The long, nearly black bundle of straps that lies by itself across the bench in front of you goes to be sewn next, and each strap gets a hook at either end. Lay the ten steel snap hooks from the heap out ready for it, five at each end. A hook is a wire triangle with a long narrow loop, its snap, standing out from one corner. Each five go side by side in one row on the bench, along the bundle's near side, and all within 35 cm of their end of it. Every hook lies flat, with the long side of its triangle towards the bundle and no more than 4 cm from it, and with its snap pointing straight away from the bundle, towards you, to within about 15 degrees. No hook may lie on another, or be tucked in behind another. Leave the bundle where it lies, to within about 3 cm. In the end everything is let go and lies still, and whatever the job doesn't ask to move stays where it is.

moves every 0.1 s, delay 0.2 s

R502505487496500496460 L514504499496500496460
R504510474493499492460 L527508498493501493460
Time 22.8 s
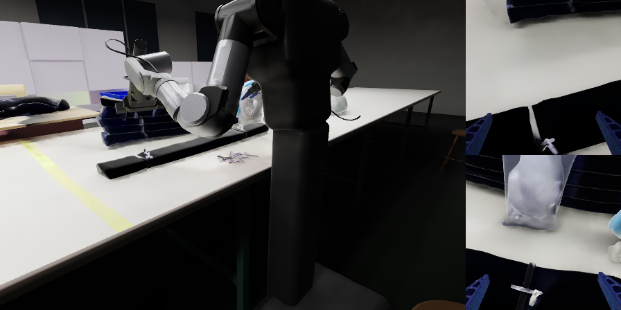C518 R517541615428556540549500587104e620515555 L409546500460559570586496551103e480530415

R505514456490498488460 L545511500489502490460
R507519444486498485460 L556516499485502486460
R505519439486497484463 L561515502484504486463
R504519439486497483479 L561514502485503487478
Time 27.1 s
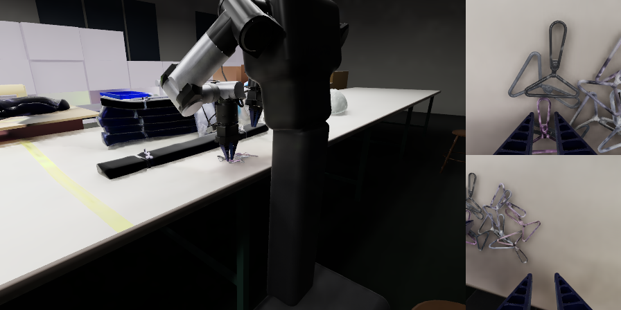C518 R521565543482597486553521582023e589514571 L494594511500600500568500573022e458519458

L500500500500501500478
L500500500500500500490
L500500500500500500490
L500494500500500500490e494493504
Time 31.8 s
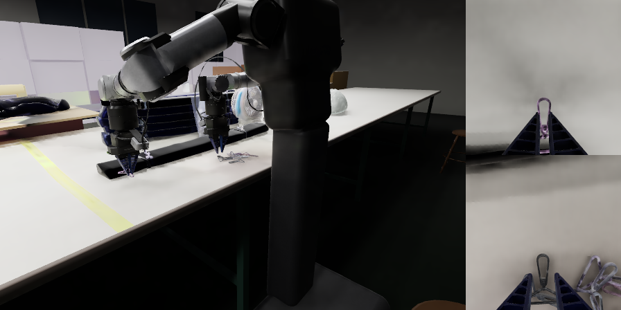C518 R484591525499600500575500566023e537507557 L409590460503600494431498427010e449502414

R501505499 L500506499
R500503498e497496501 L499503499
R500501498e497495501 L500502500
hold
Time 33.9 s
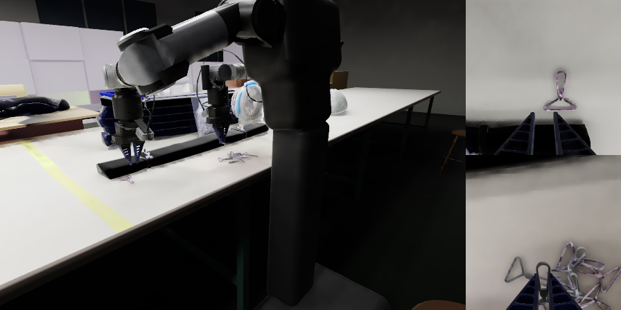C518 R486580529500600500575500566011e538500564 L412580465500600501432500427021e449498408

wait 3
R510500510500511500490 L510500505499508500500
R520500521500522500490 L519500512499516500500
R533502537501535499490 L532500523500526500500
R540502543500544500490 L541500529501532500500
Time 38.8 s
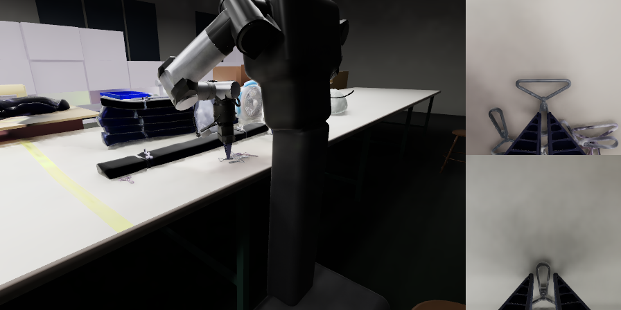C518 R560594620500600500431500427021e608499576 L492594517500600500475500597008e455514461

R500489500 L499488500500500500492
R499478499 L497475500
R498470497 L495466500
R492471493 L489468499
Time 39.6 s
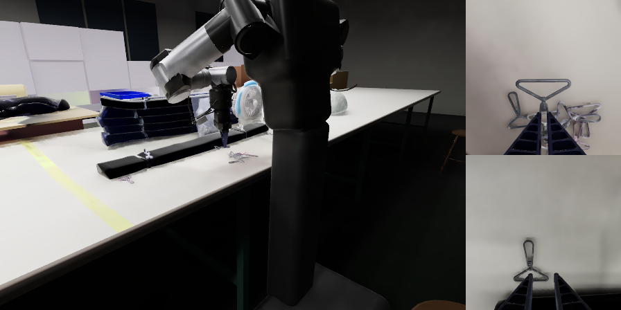C518 R556581616500600500431500428022e611492577 L489580515500600500475500597008e450508460

hold
hold
hold
hold
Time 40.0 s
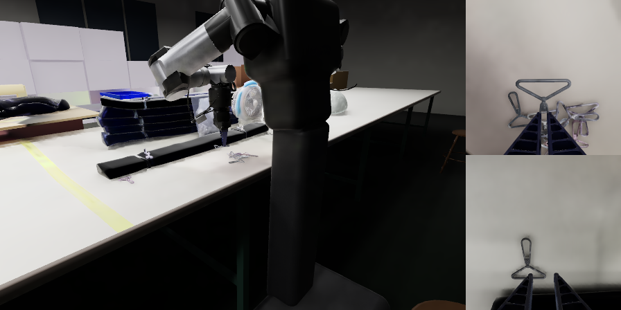C518 R556581616500600500431500427022e611492577 L488579515500600500475500597008e448506459

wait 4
R492500488500489500500 L491500493500504500492
R484500476500479500500 L482500486500508500492
R473501460500467500500 L472501476500513500492
R465500450500458501500 L466501471500517500492
R461500444499454501500 L461502470500517500492
R463500445500454500500 L462502471500517500492
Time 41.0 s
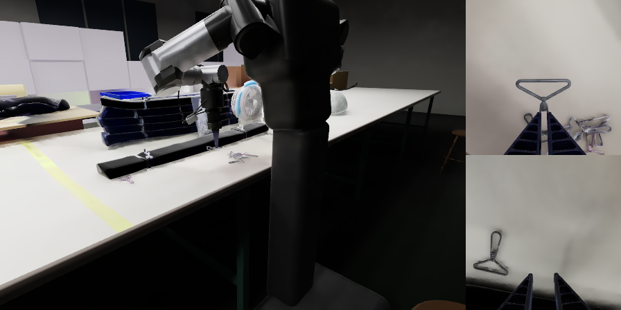C518 R549580605500600500462501407022e610493577 L478579508500600500491500600008e444502452

R462500445500455501500 L460502471500517500492
R462500445500455501500e469522500 L460501472500517500492
R462500446500454500500e462523499 L458502473500516500492
R461500445499455500500 L459502473499516500492e500488473
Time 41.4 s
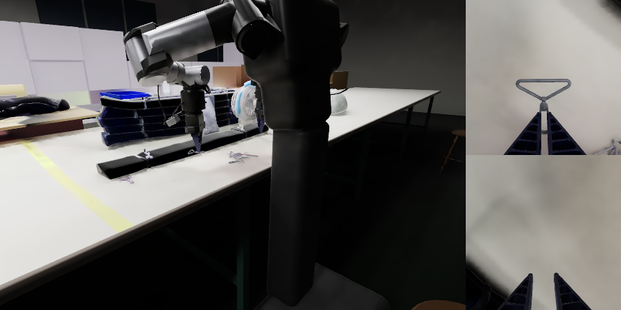C518 R534581582500600500529500404022e601498579 L462580496500600501518499598008e439494437

R462499446500455501500 L457502473499516501492e502490475
R463499446500455501500 L457502474500516500492
R463500446500455500500 L456502475500515500492
R463500447501455500500 L455502476500515500492
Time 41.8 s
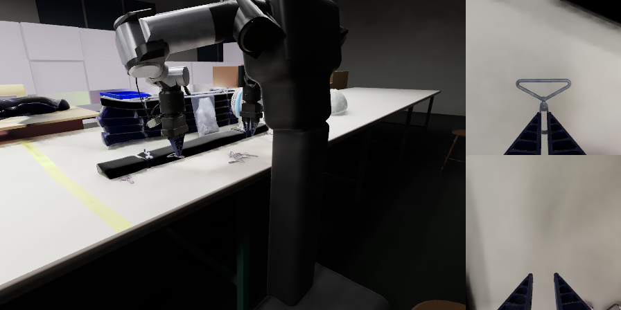C518 R518581560500600500582500443022e583505578 L444580485500600500543500590008e439488426

R467500454501460500500 L460502479500514500492
R471500460500465500500 L464502481499512501492
R480500472500475500500 L475502487500508500492
R486500481501484500500 L483501491500505500492
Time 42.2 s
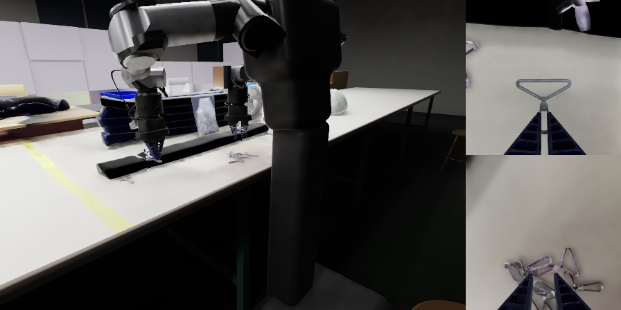C518 R504581539500600499600500503022e561508573 L427581477500600500563500578008e439483421

R493501491501492500500e487492498 L492501495
R497500497e494493502 L498501498
R500500503
hold
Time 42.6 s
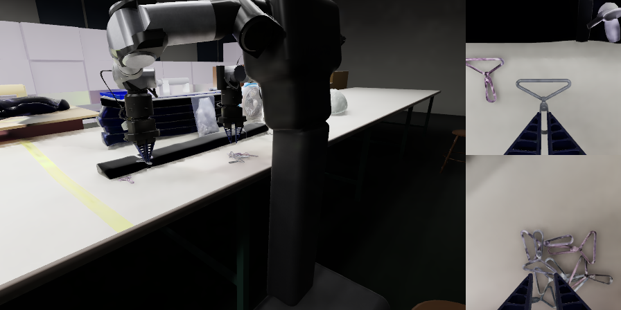C518 R499581532500600499597500523022e552506570 L421581474500600500568500574008e439482421

hold
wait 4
R495509506 L495509497
R491517512 L489518493
R494523509 L493524493
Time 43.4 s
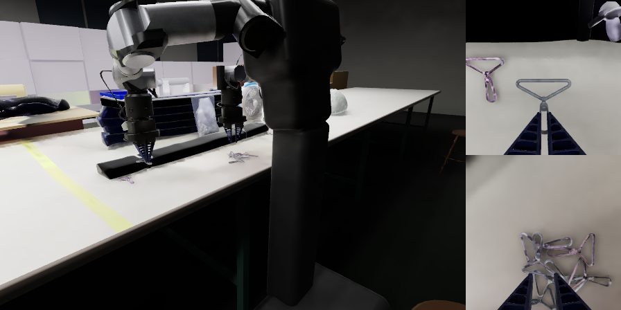C518 R499581533500600500597500524022e552506570 L420582473500600500568500573008e439483421

R498526503 L498526496
R501520499 L501521499
R502514499 L500514498
R501508499 L500508499
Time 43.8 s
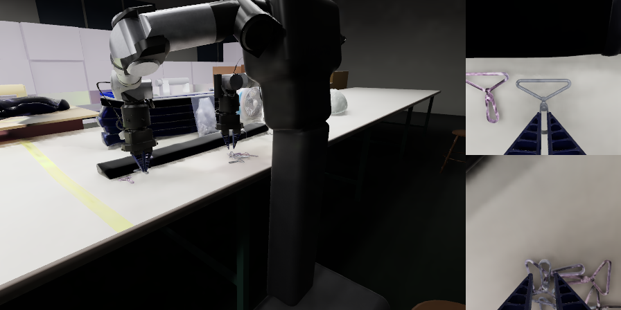C518 R497590536500600500597500523022e552508569 L418591472500600501568500573008e439488422

R501505499 L501505499
R500502499 L501503500
R500502498 L500502499
R500501498 L501501499
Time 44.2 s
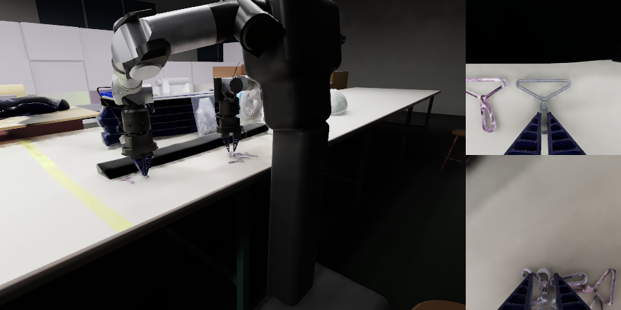C518 R497592536500600500597500523022e552509568 L418594472500600501568500574008e440489423

R501501498
hold
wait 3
R500500499500500500478 L500500500500500500514
R500500500500500500478 L500500500500500500514
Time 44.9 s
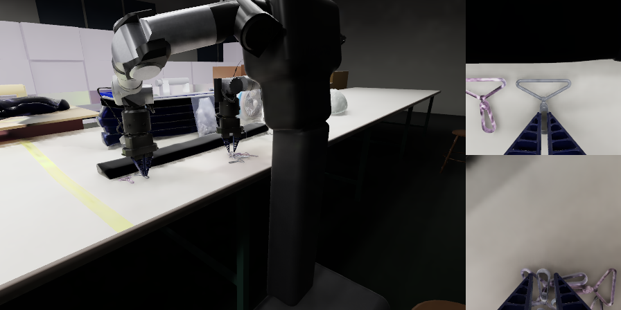C518 R497593536500600500597500523022e552509568 L418594471500600500568500573008e440490423

R500500500500500500488 L500499500500500500511
R500500500500500500488
R500495500500500500488 L499494500
R500489500 L499489500
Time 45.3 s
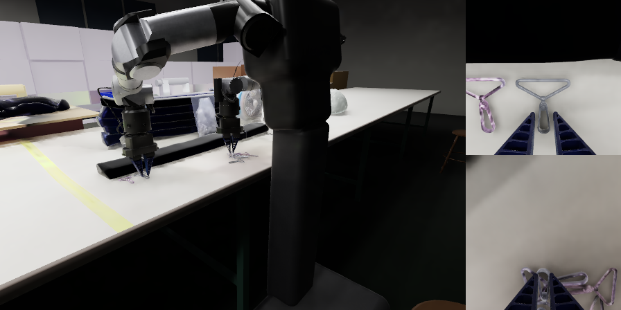C518 R497593536500600500597500523013e552509568 L418594472500600500568500573021e440489423

R500477503 L501478503
R500469506 L502469505
R502471511 L506470511
R505476515 L511476515
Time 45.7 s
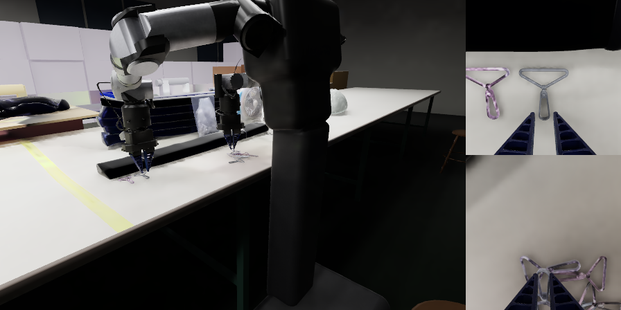C518 R498587536501600500597500523013e552507569 L418588471500600500568500574021e439487422

R503487511 L508487511
R499495504 L501494504
L499498500
hold
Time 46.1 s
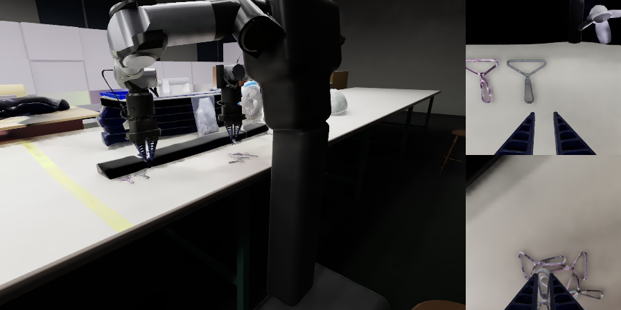C518 R499580540500600500597500523013e555504573 L421581475500600500568500573021e439483421

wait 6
R508500509500511500490 L511500505500508500500
R516501517500521500490 L522500509500516500500
R527503529501533499490 L537501515500526500500
R533502534502541499490 L546501519500533499500
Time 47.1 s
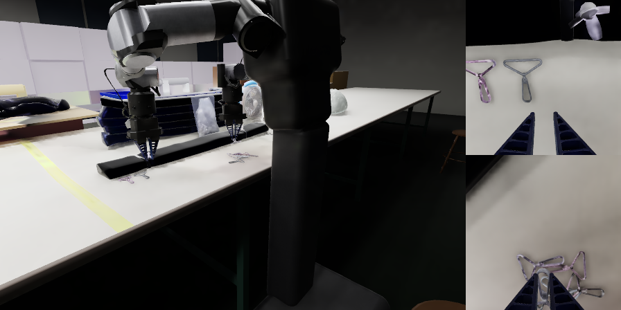C518 R501579542500600500599500512013e558503574 L424580476499600500573500568021e439483422

R536502539502543499490 L551501522500536499500
R535502538502543500490 L549501521500535500500
R534502540502544501490 L550501521500535499500
R533502539502544501490 L549501520500535499500
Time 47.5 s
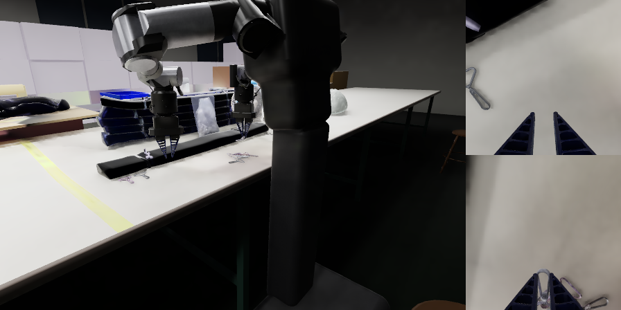C518 R514580557502600503589500454013e575503579 L441580483499600500596501528021e438485426

R532502540503543500490 L549501520500535500500e504522526
R532502540503543501490 L550501520500535500500e506524530
R532502542503544501490 L551500521500535499500
R532503543503544501490 L548500520500535499500
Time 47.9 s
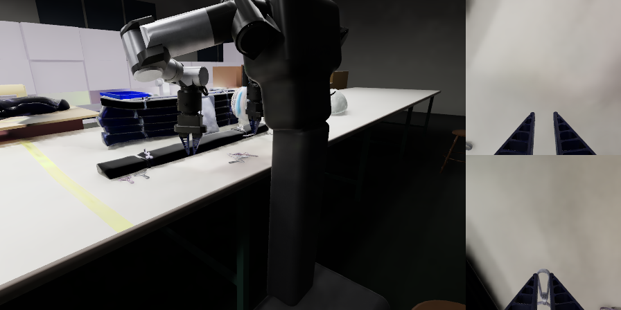C518 R528580574503600505542503409013e593500580 L461580492499600500597501476021e439492437

R530503544503544502490 L548501520500534500500
R531502545503544502490 L547501519500534500500
R528502541503539501490e516503492 L543500518500531500500
R525502536503535501490e511506492 L537500516500527500500
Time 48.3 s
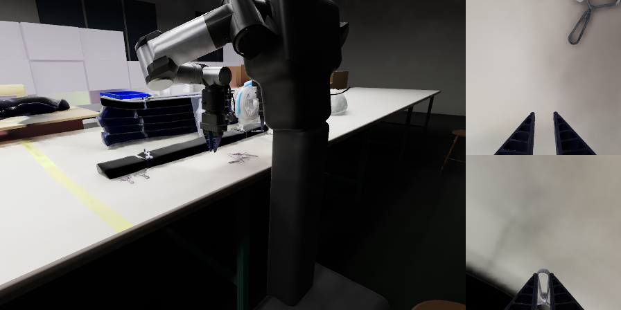C518 R540580591504600507477508403013e604497578 L481580500500600500573500432021e442499453

R517503524502525501490 L526501511500520500500
R511502517501516501490 L516501507500513500500
R505502508501508500490 L507501503500505501500
R503502501 L503501501
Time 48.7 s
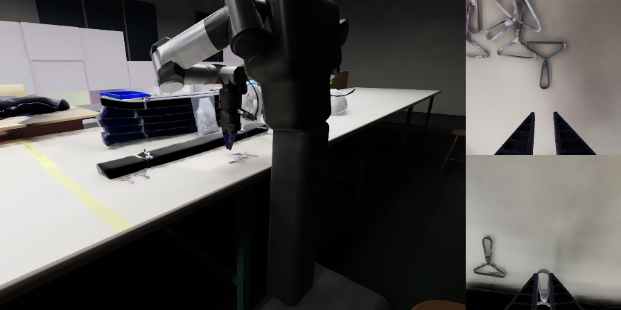C518 R548581605506599509438510422013e609498576 L495580505501600500545500411021e448501465

R501502498
R500501498
R501502499
R500502499
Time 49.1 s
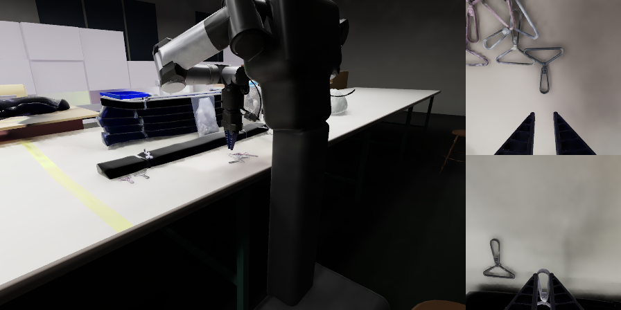C518 R549581606506599509435511425013e609498576 L496580506500600500543500410021e448501467

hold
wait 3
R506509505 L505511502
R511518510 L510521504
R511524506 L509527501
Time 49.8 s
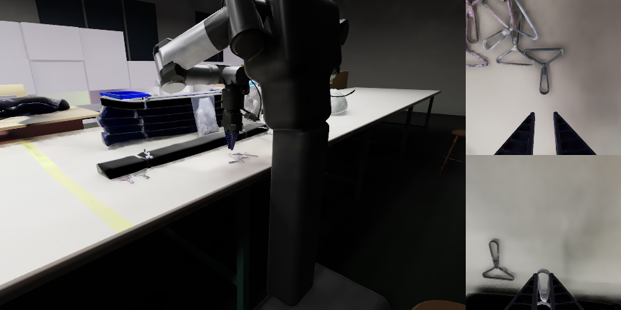C518 R549582606506599509435511425013e609498575 L496581506500600501543501410021e449502467

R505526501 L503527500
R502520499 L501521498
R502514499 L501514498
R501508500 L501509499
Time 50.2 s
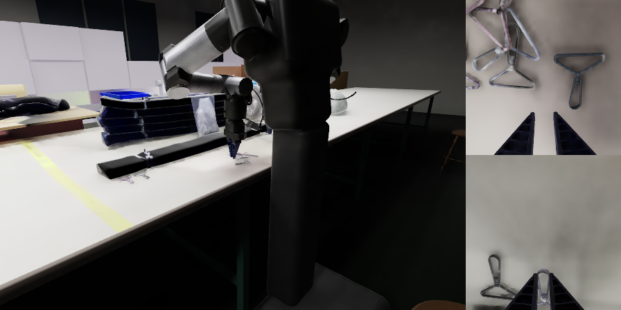C518 R552590608506599509435511425013e609501574 L498591507499600501543501410021e452506468

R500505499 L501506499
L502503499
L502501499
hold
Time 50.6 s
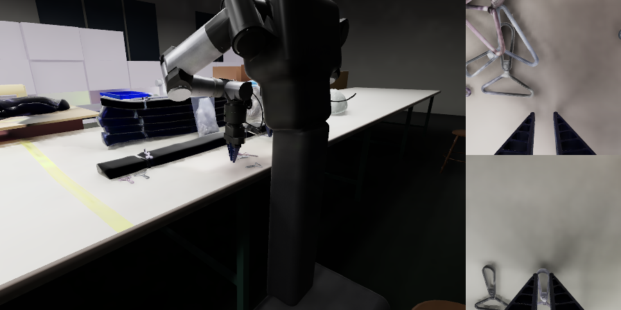C518 R552593608507599509435511425013e608503573 L498594507499600500543501410021e453508468

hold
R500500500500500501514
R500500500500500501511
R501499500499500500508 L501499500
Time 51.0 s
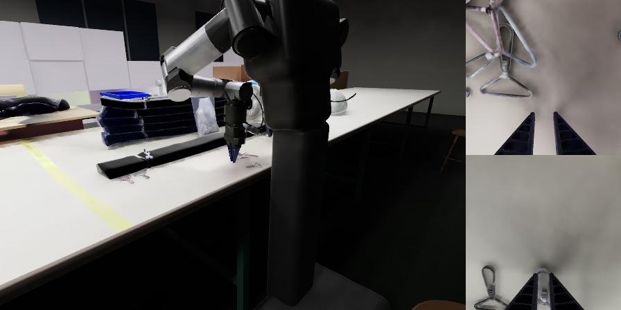C518 R552594608506599509435511425014e608503573 L498594507500600500543500410021e453508468

R501498500 L500498500
R501493501 L500494500
R500489501498500501500 L500490501
R498479498496500503500 L498480501
